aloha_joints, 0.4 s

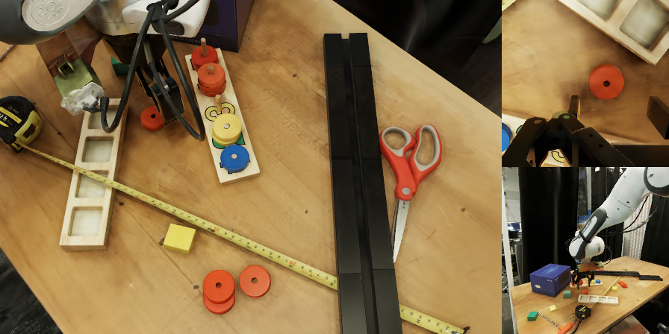R joints 11 29 -11 -111 8 140 16, 623 3 32, -1 0 -100, 36 93 -1, 64. Camera 406 -336 568, 35 29 -89, 61 -79 -2
[0.188, 0.506, -0.191, -1.943, 0.148, 2.446, 0.280, 0.79]

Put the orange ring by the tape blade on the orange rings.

[0.199, 0.486, -0.196, -2.010, 0.158, 2.493, 0.305, 0.79]
